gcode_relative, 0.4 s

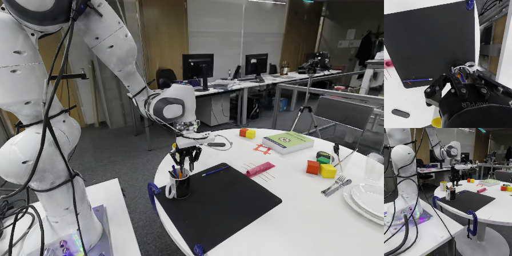R 410 29 134, -3 -7 -100, -100 9 2, 30. Camera 129 -579 578, 42 83 -36, 88 -47 -3

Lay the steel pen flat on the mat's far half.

G91 G1 X0.4 Y2.5 Z-8.6 A0.1 B-0.1 C-0.1 S30.2
